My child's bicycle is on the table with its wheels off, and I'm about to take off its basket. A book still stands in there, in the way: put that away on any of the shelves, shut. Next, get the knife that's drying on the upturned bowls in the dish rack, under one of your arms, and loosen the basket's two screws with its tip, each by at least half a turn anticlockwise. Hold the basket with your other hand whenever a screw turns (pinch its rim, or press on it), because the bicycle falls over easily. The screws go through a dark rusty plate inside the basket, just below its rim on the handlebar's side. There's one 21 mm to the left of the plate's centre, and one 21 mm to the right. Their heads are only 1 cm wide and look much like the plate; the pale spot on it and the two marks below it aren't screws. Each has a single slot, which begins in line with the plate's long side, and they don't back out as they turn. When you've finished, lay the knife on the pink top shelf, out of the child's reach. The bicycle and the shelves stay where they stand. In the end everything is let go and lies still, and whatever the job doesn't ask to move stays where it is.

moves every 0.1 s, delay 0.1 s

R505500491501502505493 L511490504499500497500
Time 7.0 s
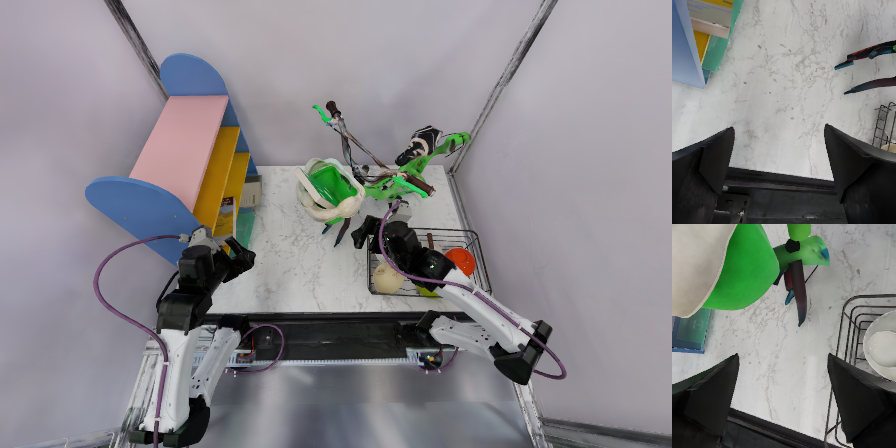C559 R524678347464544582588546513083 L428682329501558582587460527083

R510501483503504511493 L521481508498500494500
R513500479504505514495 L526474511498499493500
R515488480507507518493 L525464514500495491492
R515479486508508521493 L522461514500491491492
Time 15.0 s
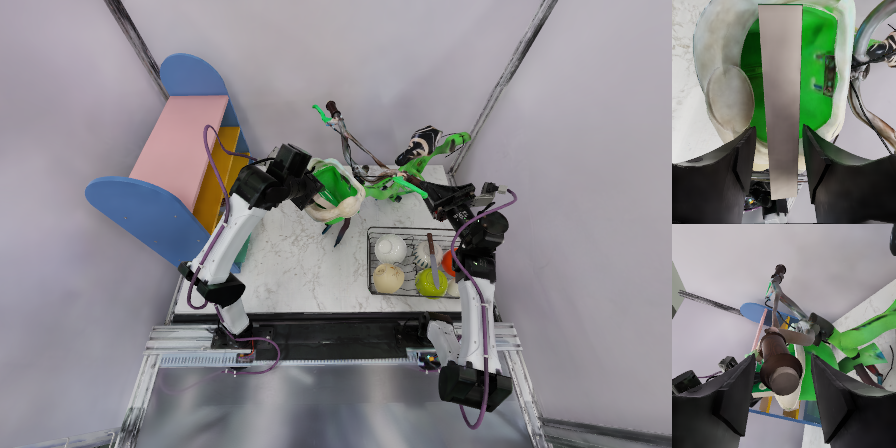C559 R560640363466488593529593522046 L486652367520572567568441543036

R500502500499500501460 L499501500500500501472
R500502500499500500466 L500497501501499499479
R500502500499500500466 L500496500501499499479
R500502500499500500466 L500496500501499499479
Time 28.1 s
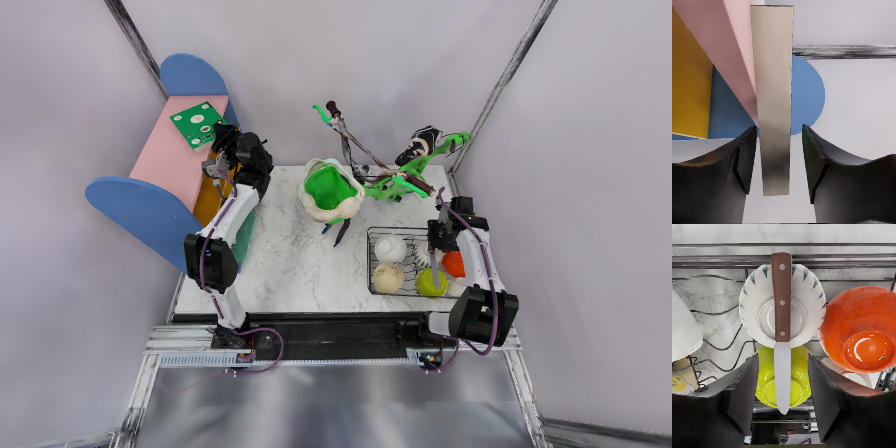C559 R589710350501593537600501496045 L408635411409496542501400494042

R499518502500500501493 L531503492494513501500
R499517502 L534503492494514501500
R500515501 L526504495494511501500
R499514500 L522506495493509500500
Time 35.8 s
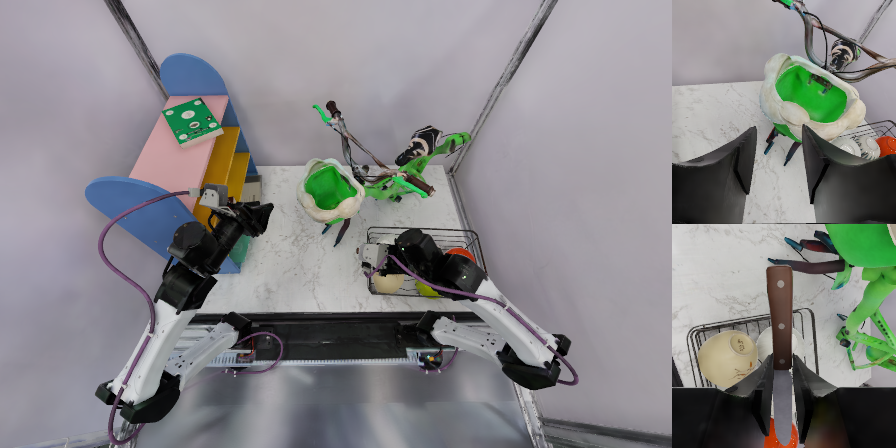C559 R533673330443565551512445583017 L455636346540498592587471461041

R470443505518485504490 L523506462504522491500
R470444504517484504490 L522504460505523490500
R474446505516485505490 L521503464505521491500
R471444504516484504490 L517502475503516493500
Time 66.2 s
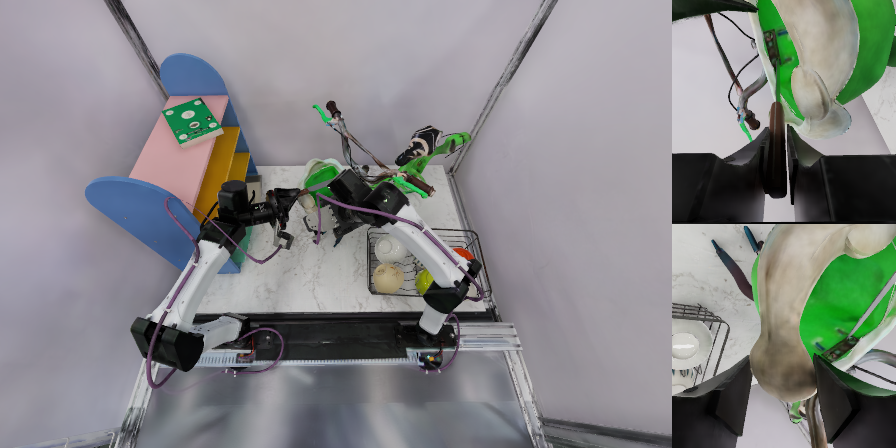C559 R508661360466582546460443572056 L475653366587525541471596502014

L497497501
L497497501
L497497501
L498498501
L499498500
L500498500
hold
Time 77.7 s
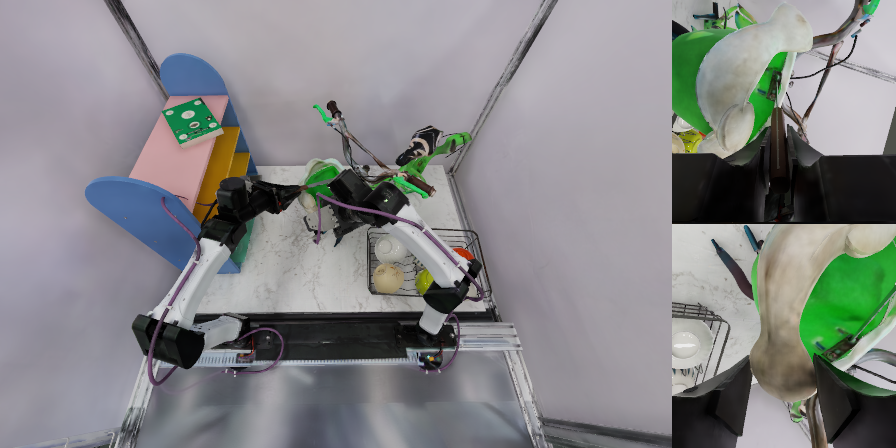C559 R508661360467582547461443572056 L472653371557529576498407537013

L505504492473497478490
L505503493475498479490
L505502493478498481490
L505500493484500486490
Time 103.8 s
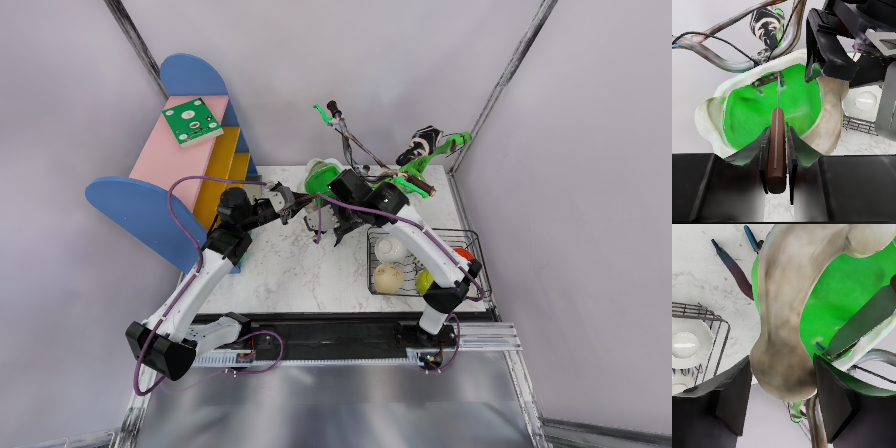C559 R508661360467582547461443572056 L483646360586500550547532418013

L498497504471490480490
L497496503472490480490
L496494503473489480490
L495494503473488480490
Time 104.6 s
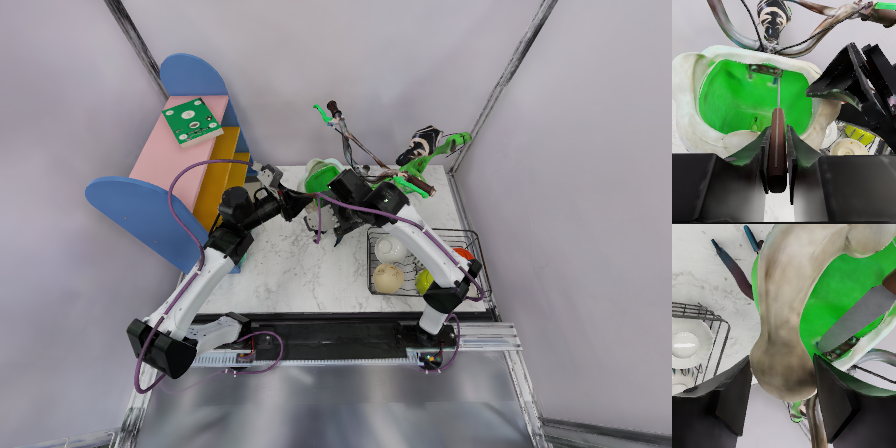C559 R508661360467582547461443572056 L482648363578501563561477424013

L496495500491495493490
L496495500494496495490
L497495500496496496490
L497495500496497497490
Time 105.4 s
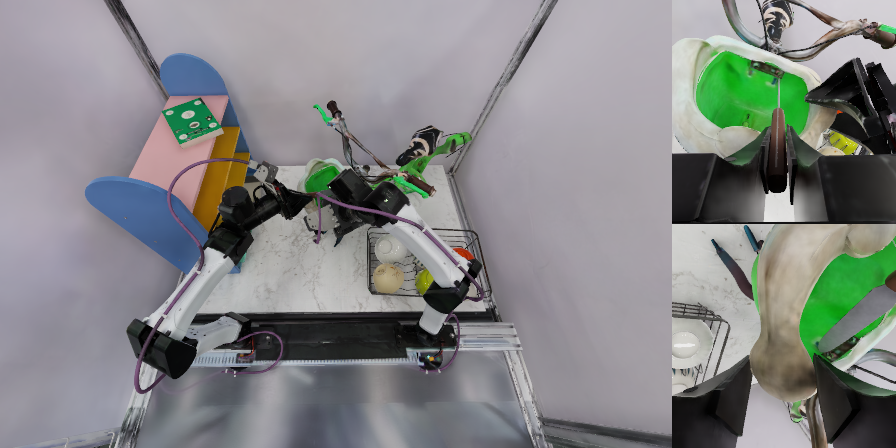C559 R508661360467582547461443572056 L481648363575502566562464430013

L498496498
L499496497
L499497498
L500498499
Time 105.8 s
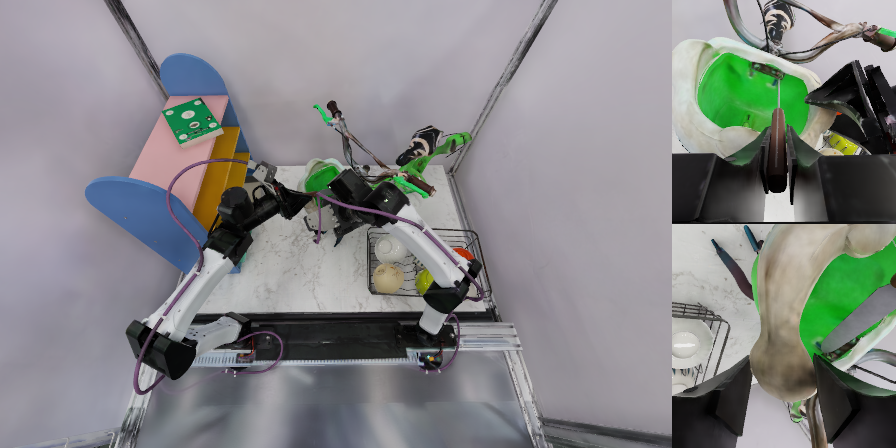C559 R508661360467582547461443572056 L481647363574501567563464431013

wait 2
L497499497
L493498495
L494499494507502504490
L496501494513503508490
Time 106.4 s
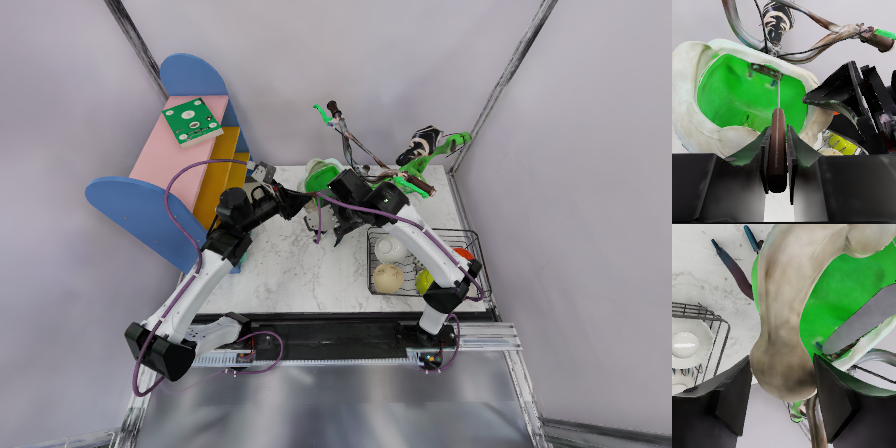C559 R508661360467582547461443572056 L481645362575500567562464430013

L498507496518504511490
L499512498521505513490
L500516498522505514490
L500515498523506515490
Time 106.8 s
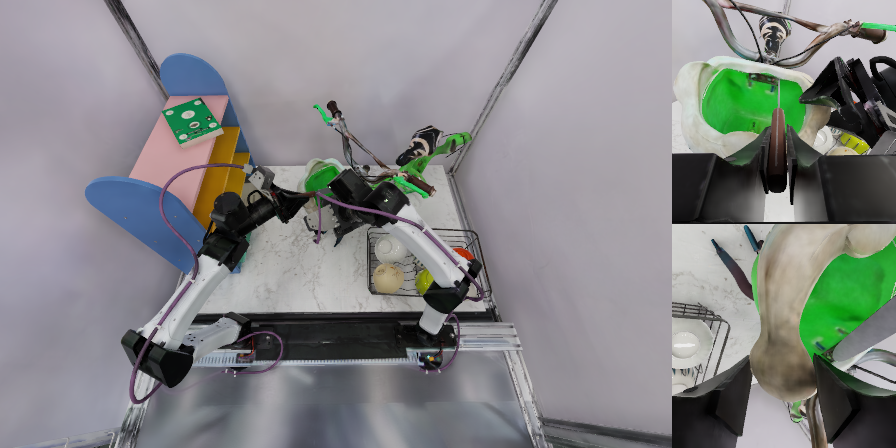C559 R508661360467582547461443572056 L480643359577495564562481424013

L500513498525506515490
L500512498526506515490
L499514499526505515490
L498515500525505515490
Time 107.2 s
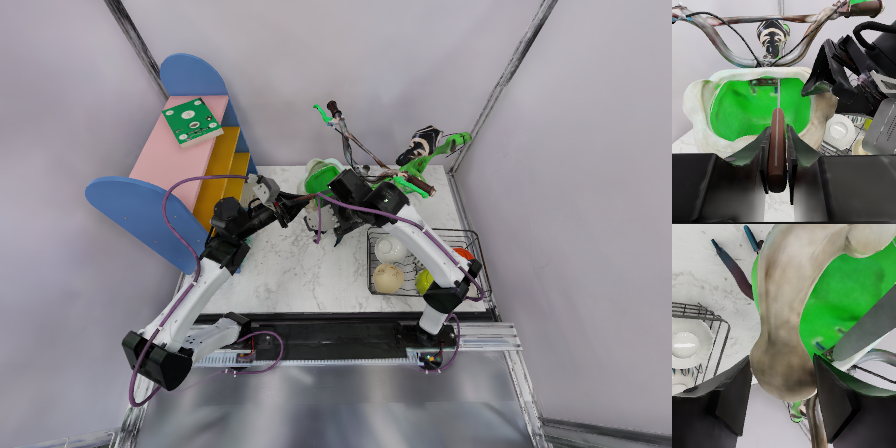C559 R508661360467582547461443572056 L480644358581491558558506419013

L499514502518504511490
L501513504512502508490
L502513504506501505490
L501515504502501504490
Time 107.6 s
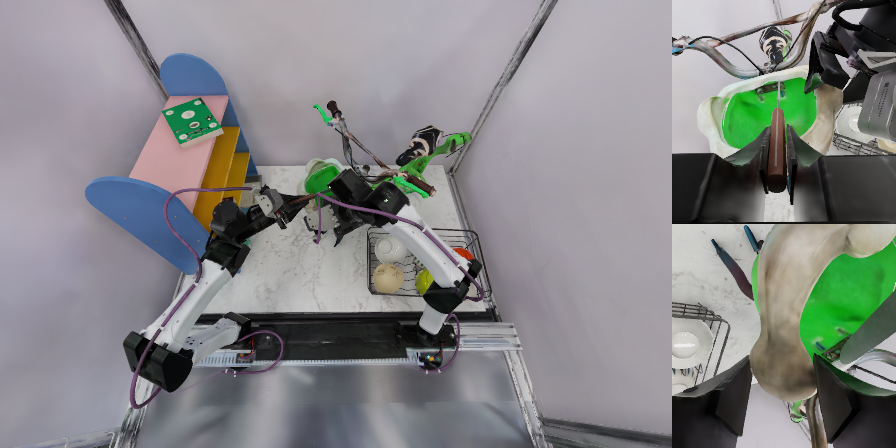C559 R508661360467582547461443572056 L480644357584487553554526420013

L501518504499501503490
L501519504498501503490
L501519504498501503490
L501518505497500503490
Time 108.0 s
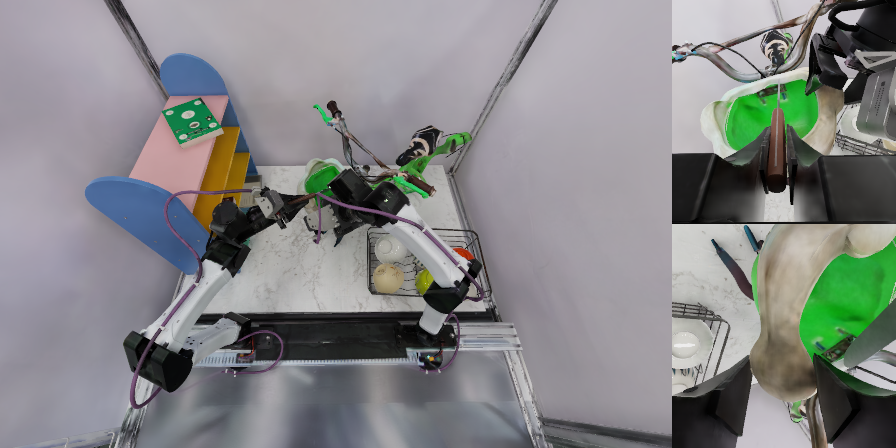C559 R508661360467582547461443572056 L480644357584487552553528420013

L501512504
L500507504
L499505503
L499503502
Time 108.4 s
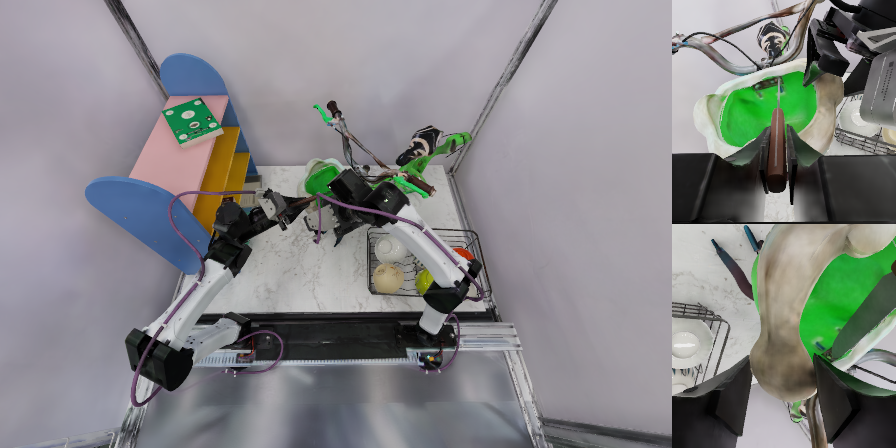C559 R508661360467582547461443572056 L481647357585489552553528420013

L499502501
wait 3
L501501501
L502501502
L502501502
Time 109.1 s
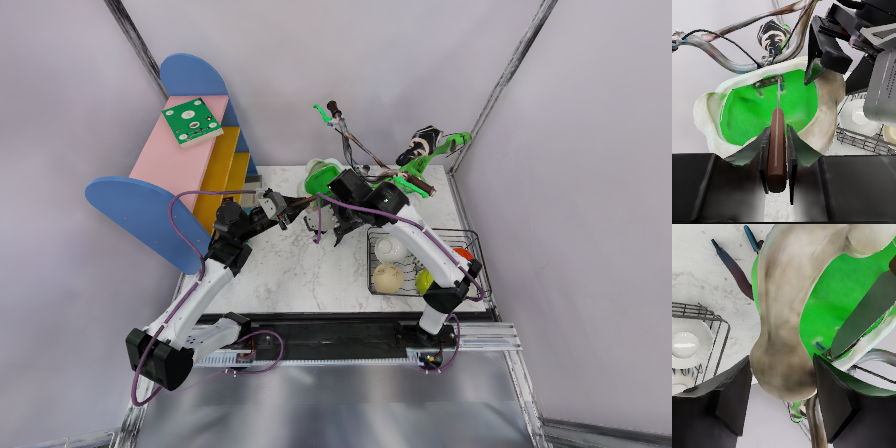C559 R508661360467582547461443572056 L481648358585490552553528420013

L502501501
L502499499
L502498499
L502498499
L502498499
L501498499
L500498500
L500498500
L500498500
L500498500
L500498500
L500498500
L501498499
L502498499500501500490
L502498499
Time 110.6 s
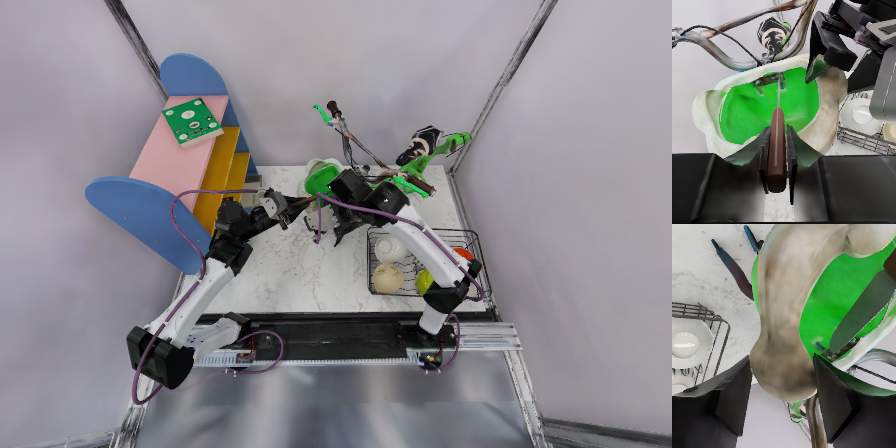C559 R508661360467582547461443572056 L481648359585490552553528420013

L502498500
L501498500
L501497500
L501497499
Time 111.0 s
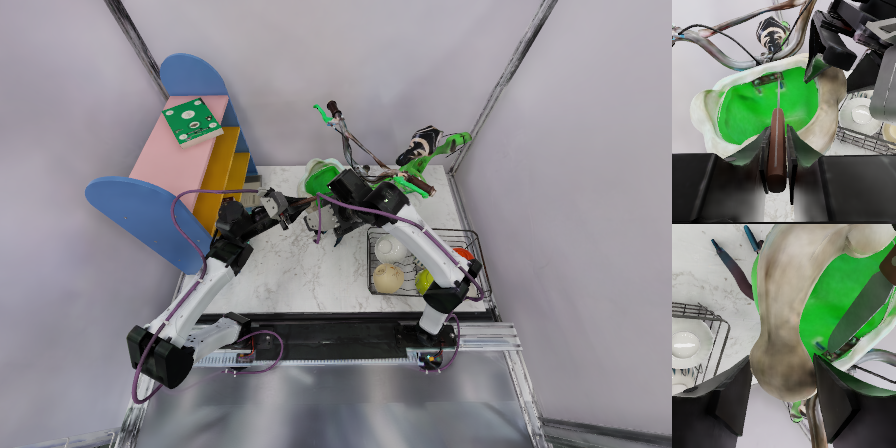C559 R508661360467582547461443572056 L481649359585491552553527420013

L501496499
L501496499
L501496499
L500497499
L500498499
hold
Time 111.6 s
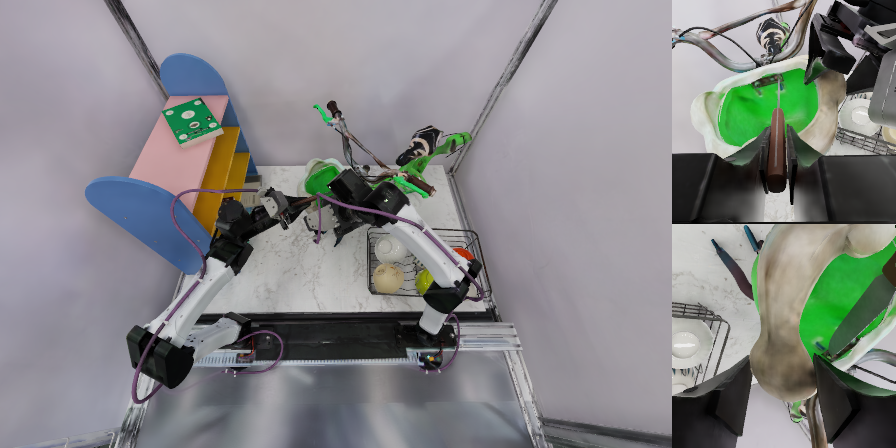C559 R508661360467582547461443572056 L481648359585490552553527419013

hold
L500499500
L501499501
hold
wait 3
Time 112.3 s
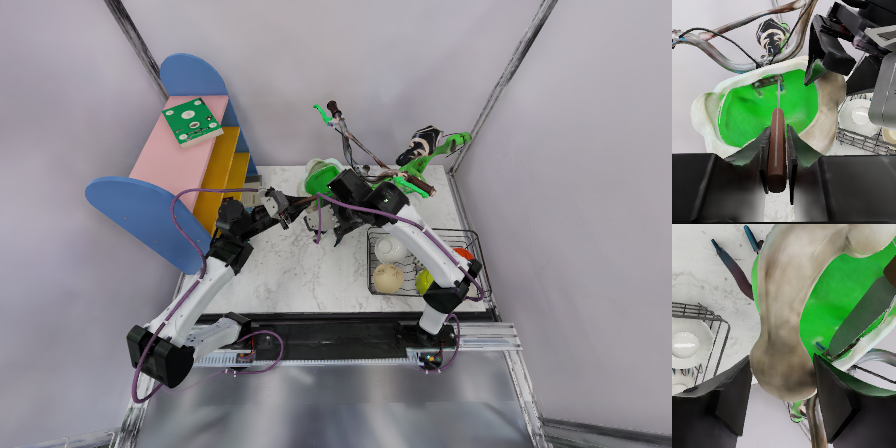C559 R508661360467582547461443572056 L482648359585490552552527419013

L501500500
L502500499500501500490
L501499499
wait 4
L501501501
L501501502
L501500502
hold
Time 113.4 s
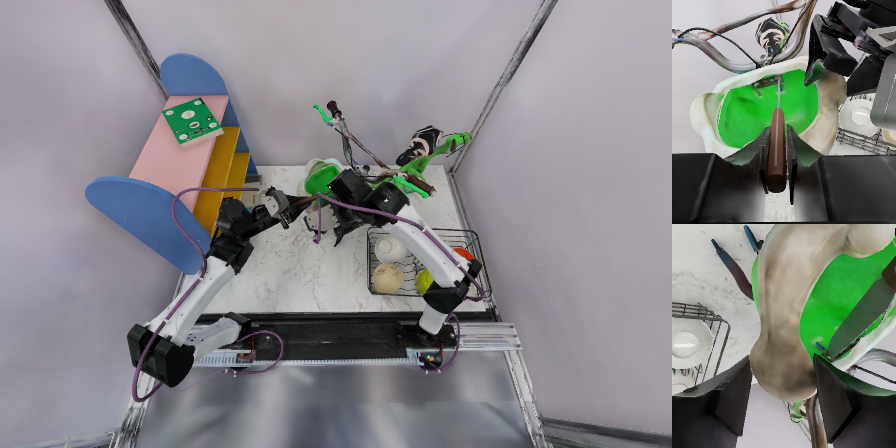C559 R508661360467582547461443572056 L482648359585491552552527419013

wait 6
L499498501495499495490
L499498502489498491490
L498498503483496487490
L498498503479495485490
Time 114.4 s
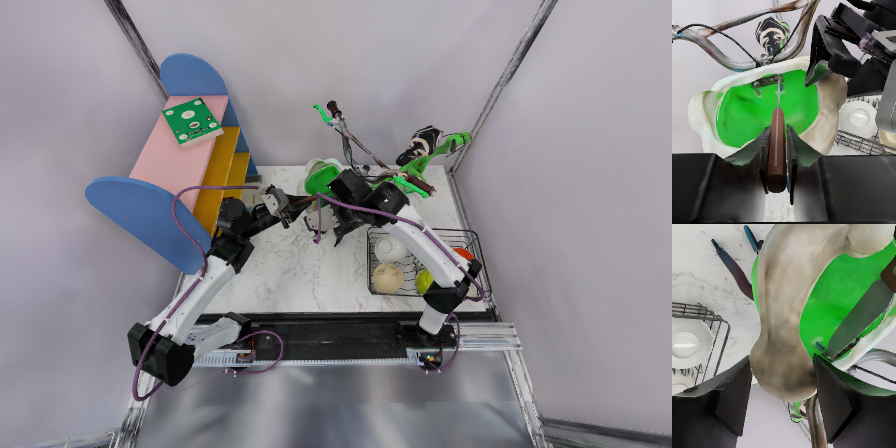C559 R508661360467582547461443572056 L482648360584491553554522419013

L497498504477495483490
L496499505476494482490
L496500505475494482490
L496501505475494482490
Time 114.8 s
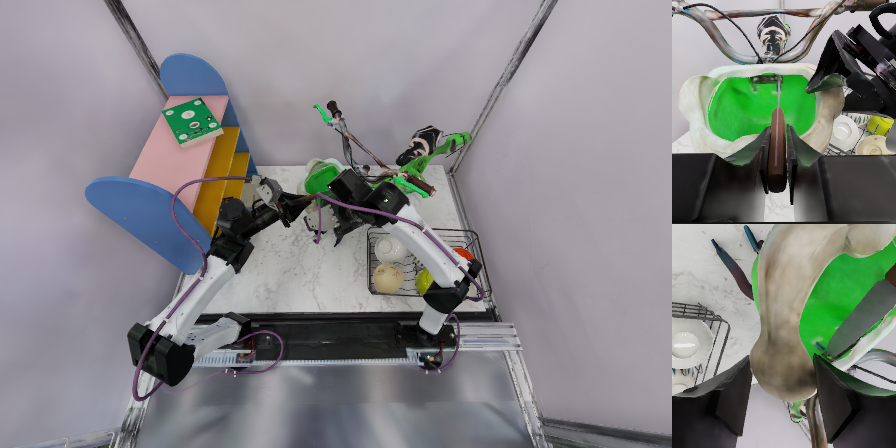C559 R508661360467582547461443572056 L481648361580490559559499419013

L496502505474494481490
L496502505474494481490
L497503505473494481490
L497503505472494481490
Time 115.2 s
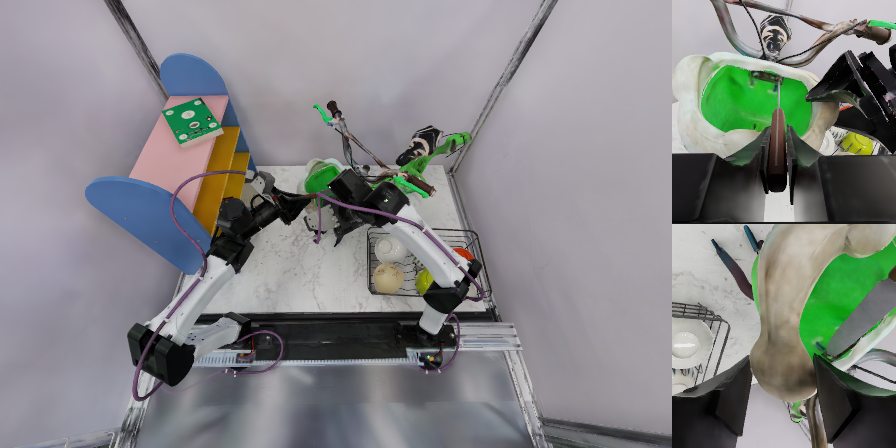C559 R508661360467582547461443572056 L480648362575491565561473426013

L497503504472494481490
L496504504472494481490
L496505504472494481490
L497505504472494481490
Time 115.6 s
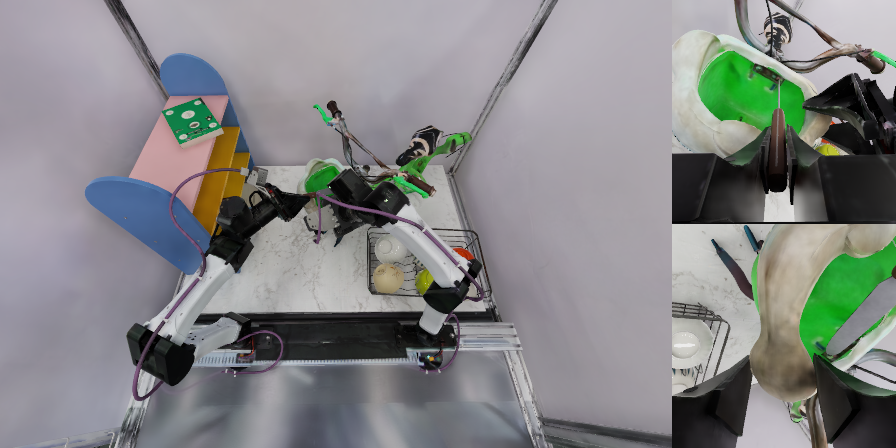C559 R508661360467582547461443572056 L479648363570495571559447439013

L498505502479496486490
L499504501485497490490
L499503500491498494490
L499501500495499496490
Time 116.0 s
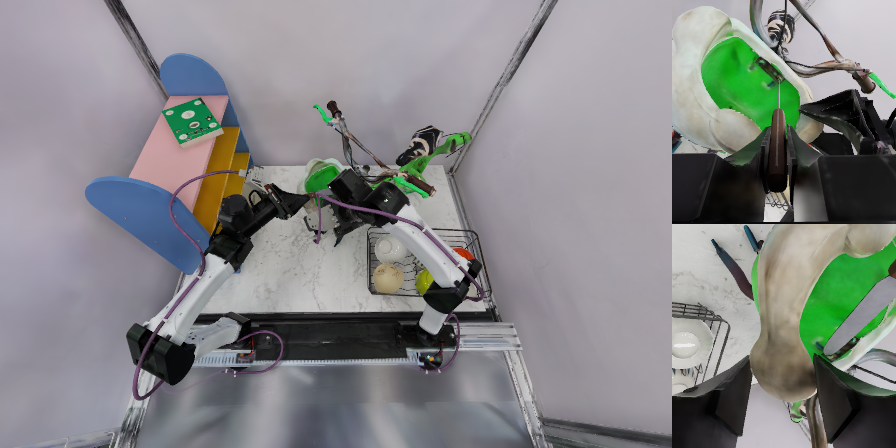C559 R508661360467582547461443572056 L479649364567500574553430452013

L499501501497499498490
hold
hold
hold
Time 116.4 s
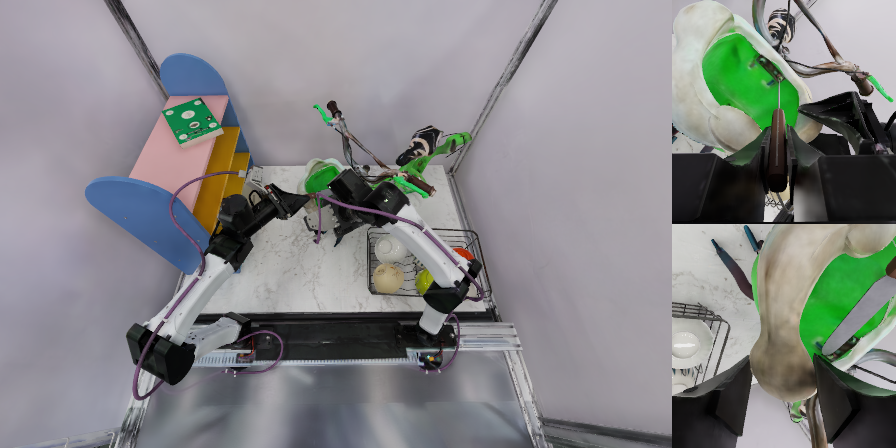C559 R508661360467582547461443572056 L479650364566501575552428455013

hold
L499500501493497495490
L498500502487495490490
L497501503481494487490
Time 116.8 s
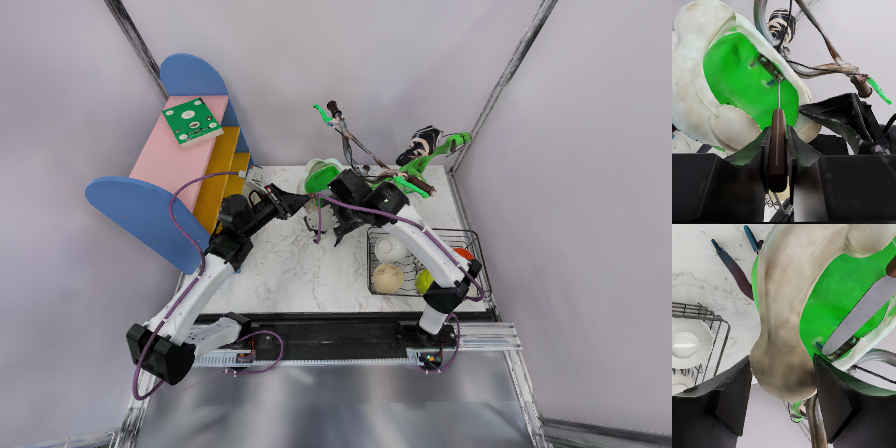C559 R508661360467582547461443572056 L479650364566502575551425458013

L496502504478493485490
L496503503476492484490
L496503502476492483490
L497504502476491482490
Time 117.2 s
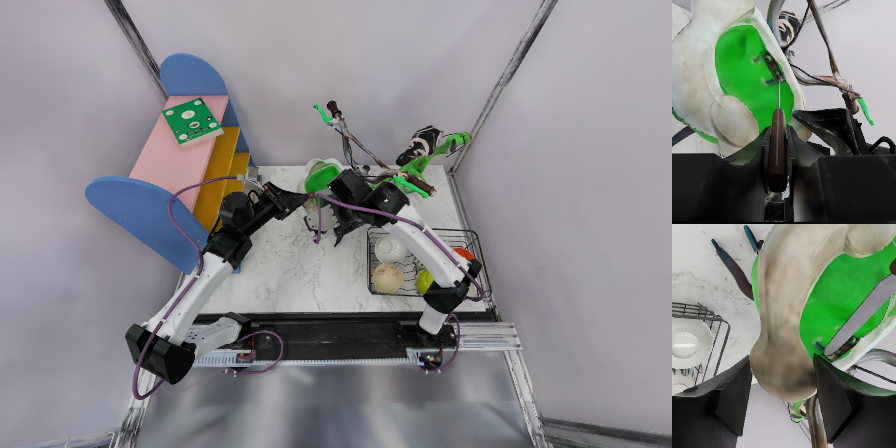C559 R508661360467582547461443572056 L478650364562509578542412477013

L497505502476491483490
L498505501476491483490
L498505501475491483490
L499505500476491483490
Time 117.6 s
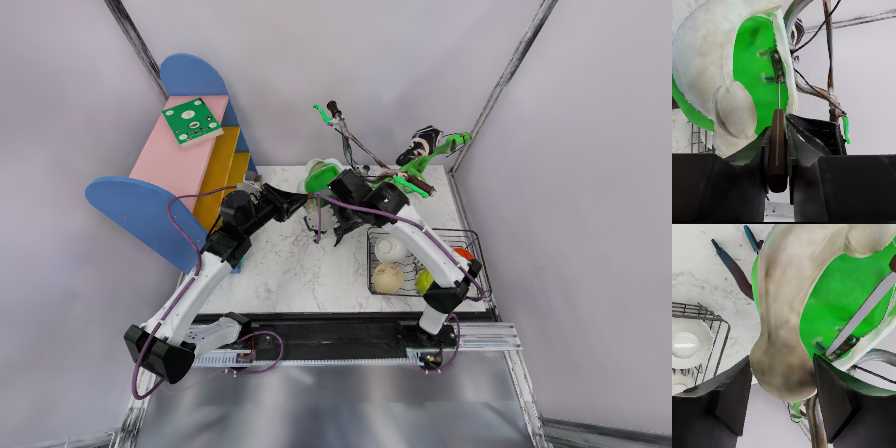C559 R508661360467582547461443572056 L477652364558518580528404501013

L499506500476491483490
L500506499476491483490
L500506499476491483490
L501506499476491483490
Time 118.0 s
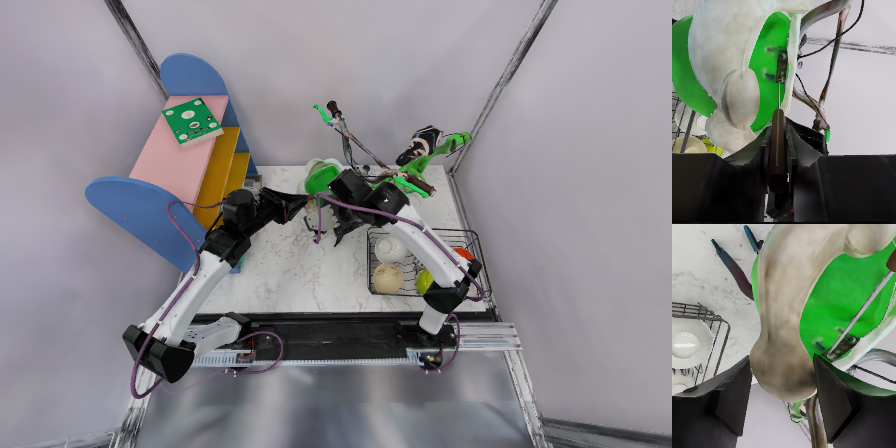C559 R508661360467582547461443572056 L477653363555527579512404525013

L501506499477491483490
L501506498477491484490
L501506498477490484490
L501505498477490484490
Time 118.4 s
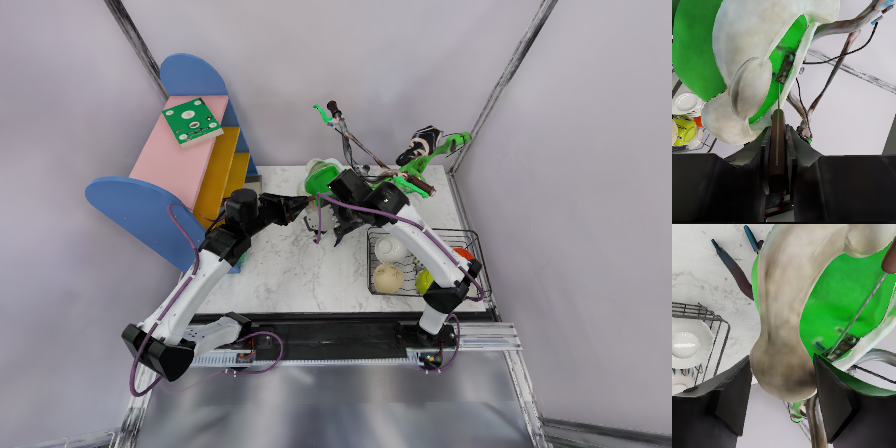C559 R508661360467582547461443572056 L478654362554536576494411545013

L501506497478490484490
L500505499484492489490
L499504500490494493490
L498503501495496497490
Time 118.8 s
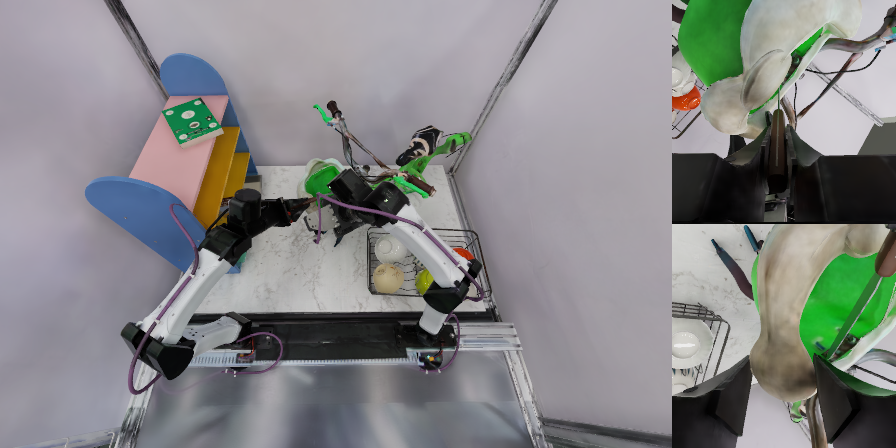C559 R508661360467582547461443572056 L479655361554542573479423560013

L498502502497497499490
L498502502
L498502502
L498502502
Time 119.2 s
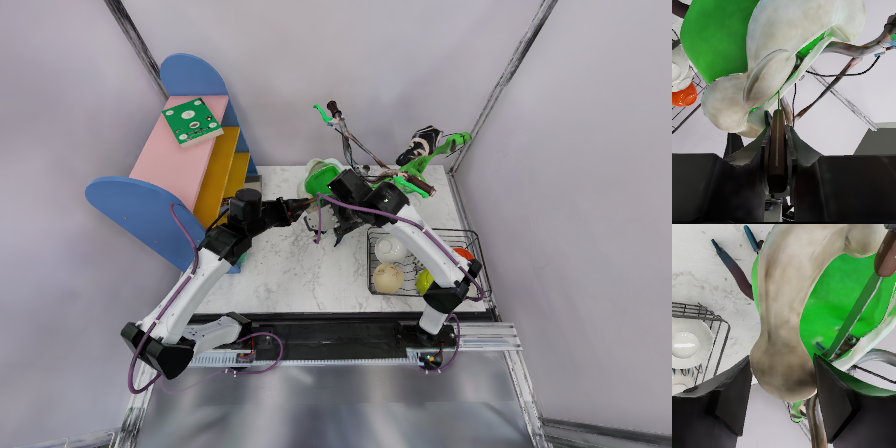C559 R508661360467582547461443572056 L479655360554543572477425562013

L498502502
L498502502
L498502502
L498502502
L498502502
L498502502
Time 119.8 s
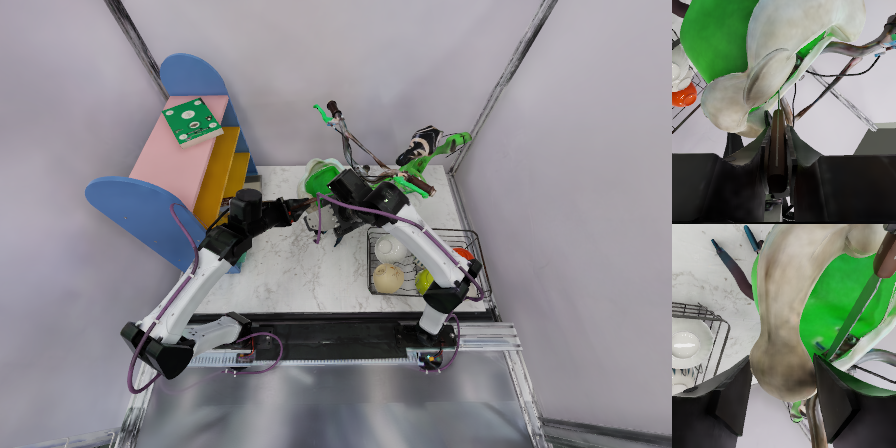C559 R508661360467582547461443572056 L479655360554543572477425562013

L499502501
L499502501
L496501499
L493501498
L491500497
L489500496
L486499495
L486498494
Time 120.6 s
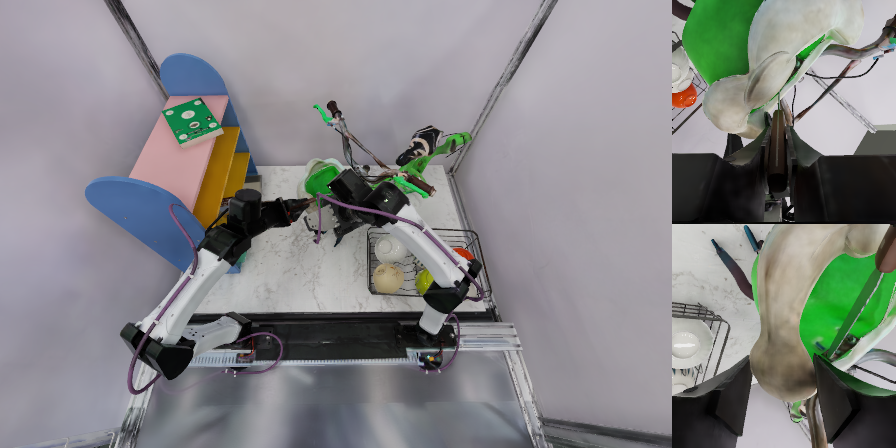C559 R508661360467582547461443572056 L477656361552544573476426562013

L491496490501503499490
L498496487502506499490
L502496487502507499490
L505498487501508499490
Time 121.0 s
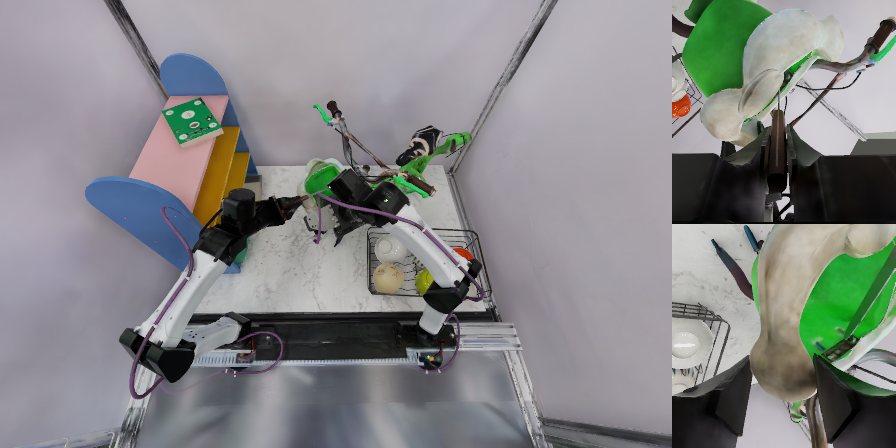C559 R508661360467582547461443572056 L472655362548545576473426561013

L506500488501508500490
L506500488501508500490
L506500488501508500490
L506500489501507499490
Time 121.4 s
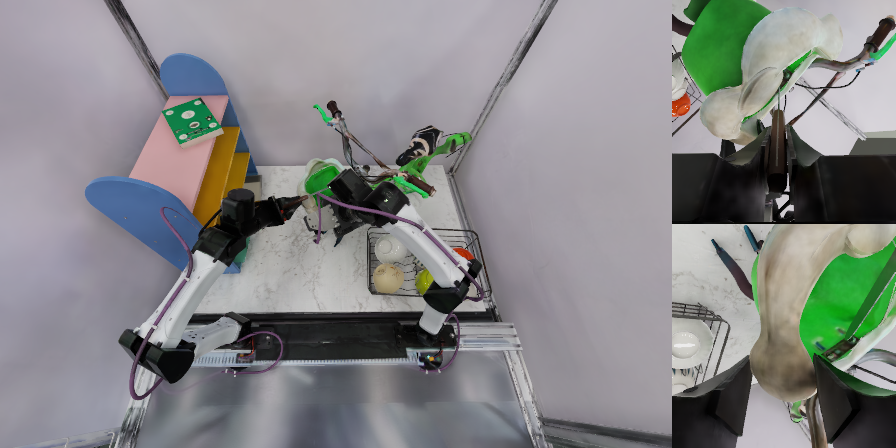C559 R508661360467582547461443572056 L473655362548544575473426561013

L505501491501506500490
L504503494500504501490
L503503498
L501503500
